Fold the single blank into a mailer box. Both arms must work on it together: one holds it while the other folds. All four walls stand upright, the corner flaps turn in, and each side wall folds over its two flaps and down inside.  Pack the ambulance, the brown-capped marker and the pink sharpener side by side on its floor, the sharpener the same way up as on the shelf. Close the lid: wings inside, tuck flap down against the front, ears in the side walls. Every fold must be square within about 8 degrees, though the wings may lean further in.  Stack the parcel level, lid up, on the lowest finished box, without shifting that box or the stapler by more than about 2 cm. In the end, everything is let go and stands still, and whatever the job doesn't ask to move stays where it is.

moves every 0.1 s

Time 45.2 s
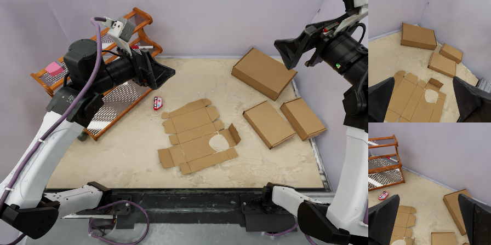C560 R563582358454499589588490546088 L486609360577509564562466430087

L497514507495498504500
L495527514491495508500
L494529515490495509500
L492534518489493511500
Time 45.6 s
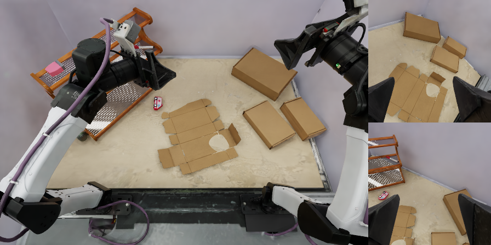C560 R563582358454499589588490546088 L486616363574520564566463435087

L489534518489492513500
L489525515493493511500
L488529517492493512500
L487534519490493513500
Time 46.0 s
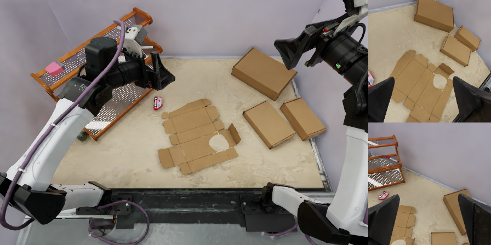C560 R563582358454499589588490546088 L484626367568534565574463443087

L489527517492494511500
L489531518491493513500
L488533517490493513500
L489525515492494511500
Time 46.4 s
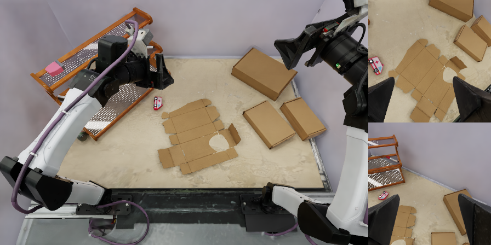C560 R563582358454499589588490546088 L482637373559549564581465453087

L489529517491494512500
L487533517490493514500
L488526515492495512500
L488530516491494513500
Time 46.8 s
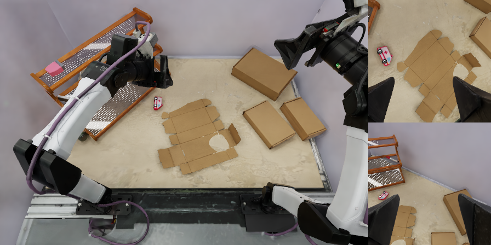C560 R563582358454499589588490546088 L480646377550561562586469460087

L486533516489494513500
L488526515492494512500
L487530516490494513495
L486534516489494514495
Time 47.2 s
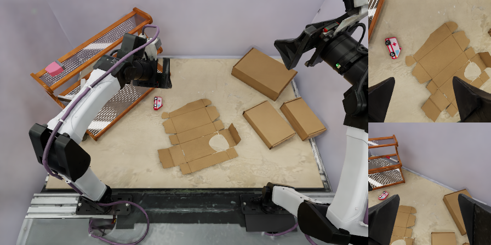C560 R563582358454499589588490546088 L478657382538574556592475470085

L488526514491495512500
L487531515490494512500
L485534513488493514500
L486526513490494512500
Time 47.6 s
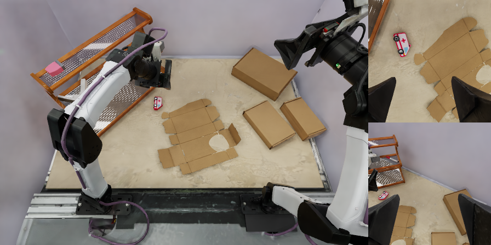C560 R563582358454499589588490546088 L476665387528582550595482476083

L486531514489493513500
L484535512487492513500
L485527510489493511500
L485532509488493512500
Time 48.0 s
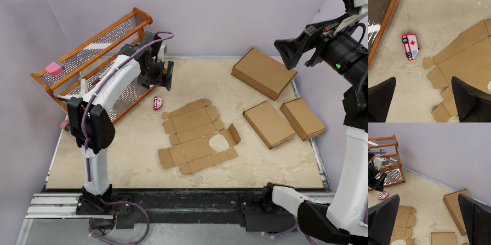C560 R563582358454499589588490546088 L475675393517589543598490482083

L485533505487493512500
L487527505489493511500
L489527501492495508500
L489524496495496506500
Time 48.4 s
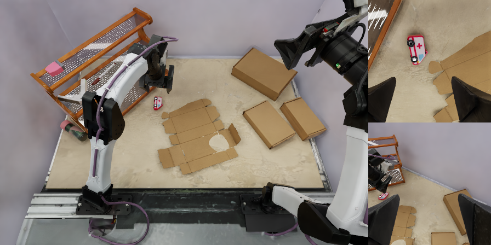C560 R563582358454499589588490546088 L473685396507594534599497488083

L490519495497498504500
L492517498499498503500
L494511502
L495509504502498501500
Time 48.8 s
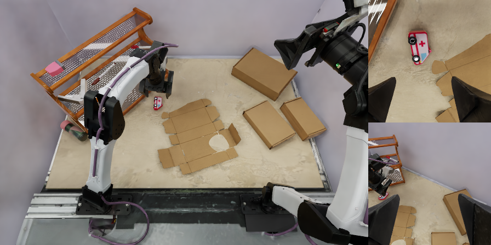C560 R563582358454499589588490546088 L471692394504595530599500488083

L496507504
L496506504503499500500
L496507504
L495506502
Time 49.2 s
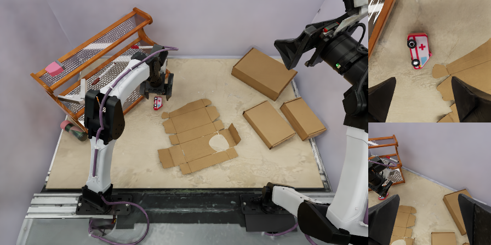C560 R563582358454499589588490546088 L471696394504595529599500489083

L496499503
L497495504503499500500
L497494503
L497494502
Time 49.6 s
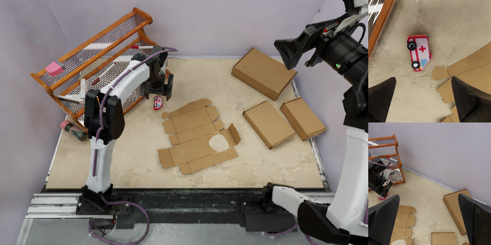C560 R563582358454499589588490546088 L471697395504595530599499489083

L497494502
L496494501
L497494501
L497494500
L499494500
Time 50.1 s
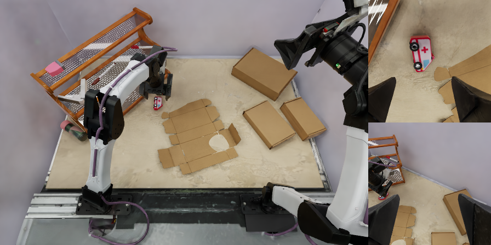C560 R563582358454499589588490546088 L470697395503595531599500490083

L500495500
L500497500
hold
hold
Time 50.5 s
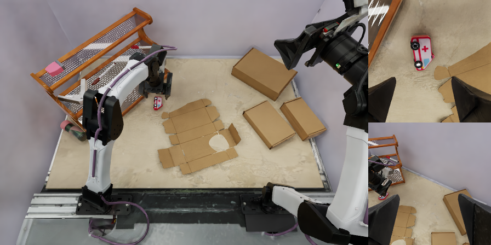C560 R563582358454499589588490546088 L470695395503595532599500490083

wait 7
L500512503505496500500
L499522507510491500500
L499528509512489500500
L501523516515488499500
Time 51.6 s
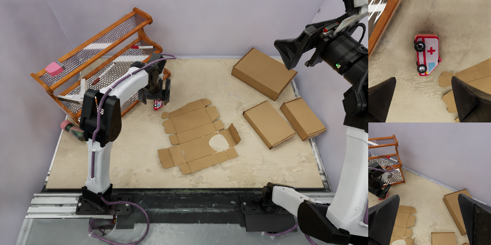C560 R563582358454499589588490546088 L467705393499594534600503496083

L505508521515491498500
L506504519513494497494
L508502515510497497494
L507502510507499498500
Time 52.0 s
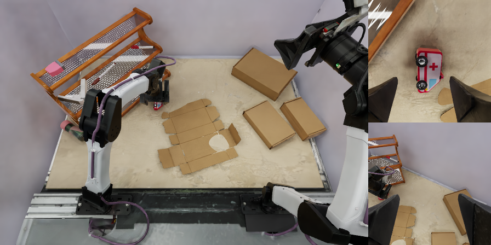C560 R563582358454499589588490546088 L467709396498591541600502502077

L506504507505499499500
L506505506504500499500
L505507504503500499500
L505509502
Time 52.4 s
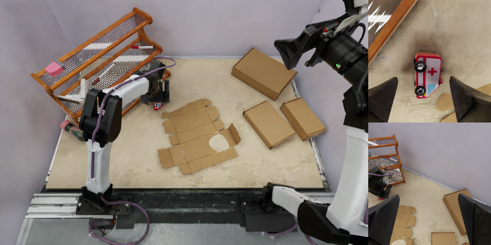C560 R563582358454499589588490546088 L468711398498590544600501503077

L504510501
L505511501
L504513501
L504511501
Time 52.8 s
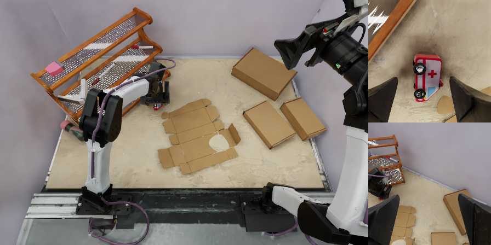C560 R563582358454499589588490546088 L468712398499589545600500503077

L504510501
L504509500
L503509499
L503509499
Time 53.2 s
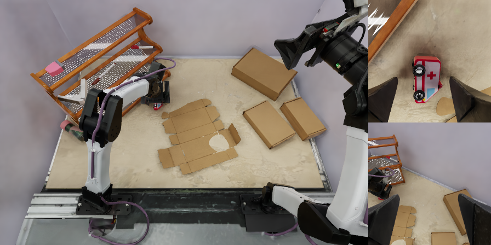C560 R563582358454499589588490546088 L468712398499589546600500503077

L503509498
L503509498
L503509498
L502508498
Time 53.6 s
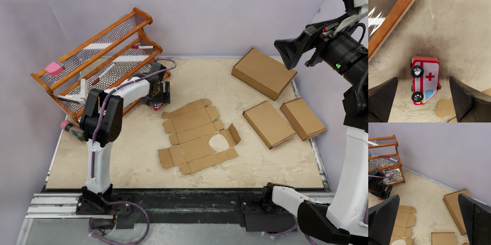C560 R563582358454499589588490546088 L469713398499589546600500503077

L501506498
L500503499
L500503499
L500503499
L500503499
L500503499
L500503499
L500503499
L500502499499500500485
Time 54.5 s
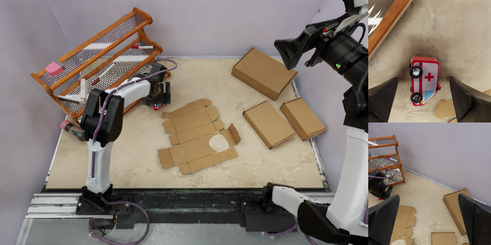C560 R563582358454499589588490546088 L469713398499589546600500503077

L500500499499500500485
L500499499499500500460
L500498498499500500460
L500498497498500500466
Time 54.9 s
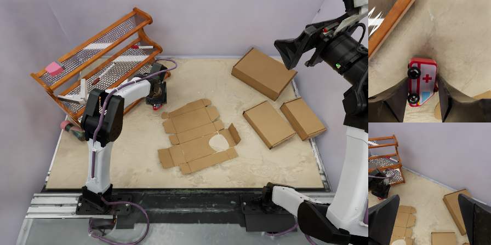C560 R563582358454499589588490546088 L469713399499589546600500503041

L500498497498500501480
L499498497498500501480
L499498497498500501480
L499498497
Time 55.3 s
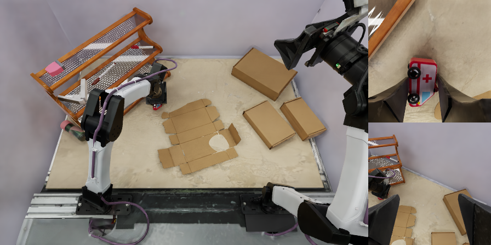C560 R563582358454499589588490546088 L469713399498589546600500503041

L499498497
L499484497
L499470497
L500456498
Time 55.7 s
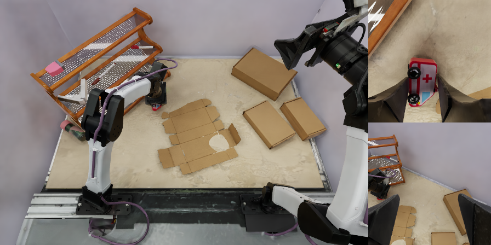C560 R563582358454499589588490546088 L468712397497591542600502503041

L501445503
L501438504504500498490
L500434502504500498490
L500446501504500498490
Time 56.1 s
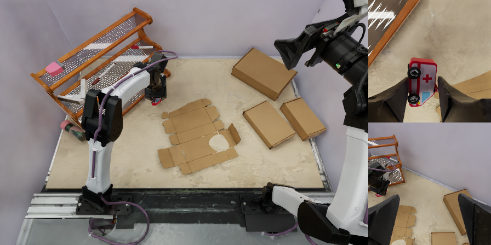C560 R563582358454499589588490546088 L469701398496591541600503503041

L500456500505500498490
L500467500505501498490
L500472500505501498490
L501471503506501497490
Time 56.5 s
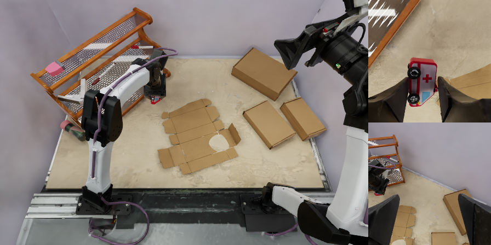C560 R563582358454499589588490546088 L468699397495592539600504503041

L502471505507500497490
L502472505507500497490
L502477505506500497490
L502486505504501498490
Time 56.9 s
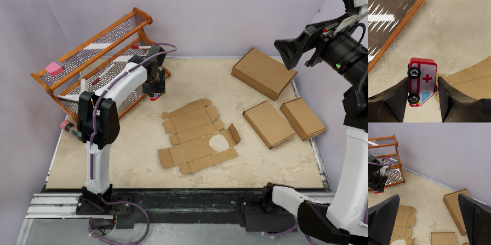C560 R563582358454499589588490546088 L469692398497590544600501503041

L501497503
L501504502
L500506501
L501506501
L500506501
L500506501
L500506501
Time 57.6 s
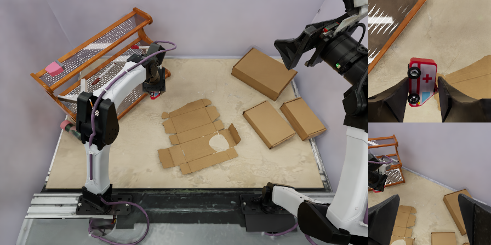C560 R563582358454499589588490546088 L469690398499589545600500503041

L499506501
L499506500
L499506500
L499506499
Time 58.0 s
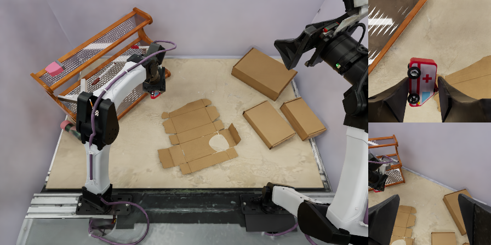C560 R563582358454499589588490546088 L469690399499589546600500502041

L499506499
L499506499
L499505499
L498504499
L499501499
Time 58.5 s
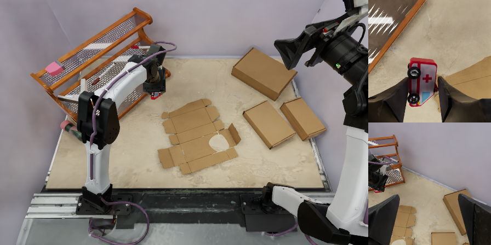C560 R563582358454499589588490546088 L469691398498589545600500502041

hold
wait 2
R495514502496499499500 L492501491500505500490
R489528505492498499500 L485503482500511500490
R486538506489498498500 L481502476501515500490
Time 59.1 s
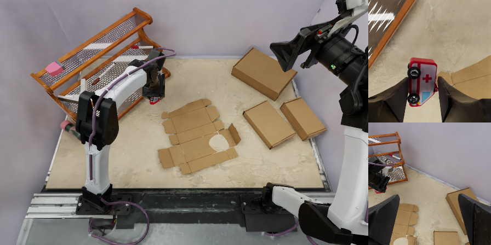C560 R560586359451503587587493549088 L467698393499592539600503497041

R486543507487499497491 L479488478504518498490
R488542506488500497491 L482476486509519495490
R489540506489500497493 L485475489510519495490
R489543506488500497495 L485481486508521496490
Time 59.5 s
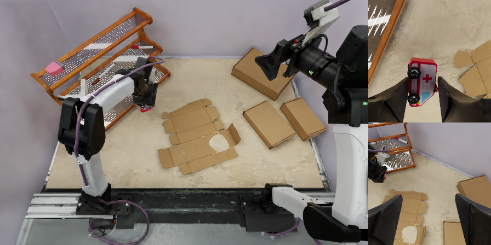C560 R555600361448516584585499553079 L459698385506592539598502482041

R489542506489500496500 L485487484507522497490
R489539506490499496500 L485490483506521497490
R488541507489499496495 L486493484505520497490
R488542508488499496495 L489494488506519497490
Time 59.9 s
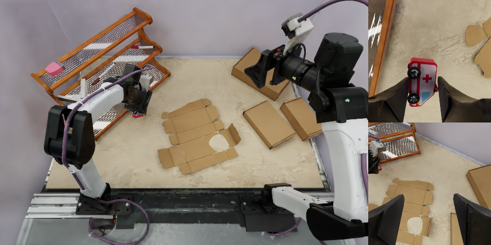C560 R551610362447526581584502554074 L453699378513592537594501467041

R487541509488499497500 L492496490506518497490
R487544509487498497495 L496504494506514497490
R487545509487499497500 L500509498506509497490
R487542508488499497500 L502511503506505497490
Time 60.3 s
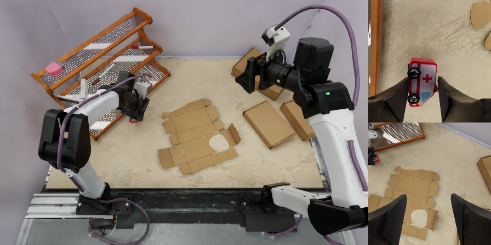C560 R546625365446540574582507556067 L449704373518592535589500454041

R486543508488498497500 L503511506506503497490
R485542508488498498500 L504510508506502497490
R486541508488499499500 L504511509505501497490
R484541509488499499491 L504512507504501497490
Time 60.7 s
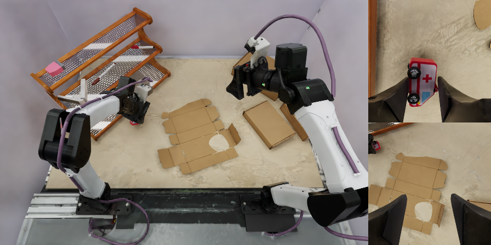C560 R541639366445551566581513557065 L450709373519590538588501453041

R484540510488499499491 L503513506502501497490
R484537510490499499494 L503511505502501498490
R483538511490499500495 L503506505502501498490
R483539510489499500500 L503502504502501498490
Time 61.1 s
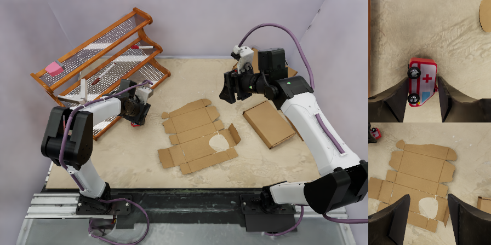C560 R537652368445561557580519557056 L450712374520590538588501453041

R483536511490498500500 L503499504
R482538511490498500495 L502499503501501498518
R482539510489498500500 L502499502501501498518
R481537509490498500500 L502499502501501498516
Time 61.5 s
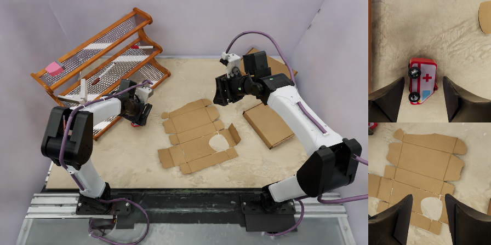C560 R532665370445569547579524556050 L450712374521590539588501452057

R481538509489498500500 L502499502
R480538509489497501500
R480534509490498501500
R479534509490497501491 L500488499
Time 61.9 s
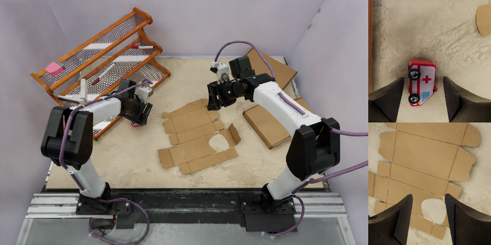C560 R529679372447577537579529554050 L450712375522589540588500452058

R477530510490497502491 L500475499
R478524511491497503494 L499468499
R482526510495498504500 L503460500501498500500
R485529507498498505500 L506456500503496499500
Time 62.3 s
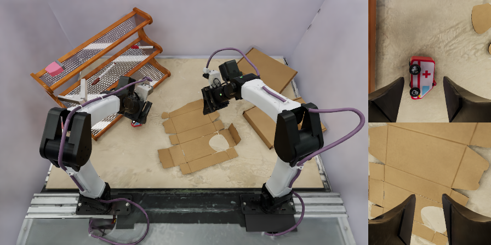C560 R525691373449582526579533552041 L450709375522590538588499452058

R487531505500498505500 L508459498502494499500
R489524503500498504500 L514467493502487498500
R490514502499499504500 L521473491503481497500
R491502502500499504500 L527478488504475496500
